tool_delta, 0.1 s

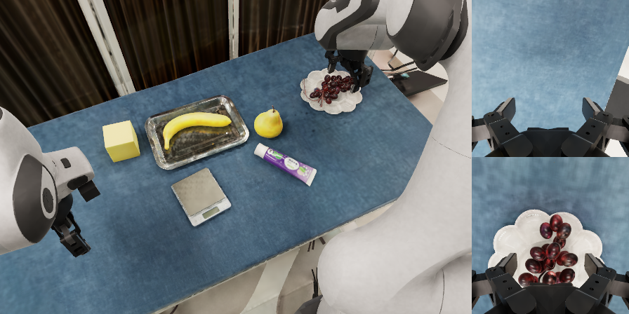R 301 759 722, 0 100 0, 58 0 -82, 85. L -314 665 240, 0 100 -5, 60 -4 -80, 85. Camera 802, 0 85 52, 100 0 0

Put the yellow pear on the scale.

R498500490500500500499 L500500500500500500500
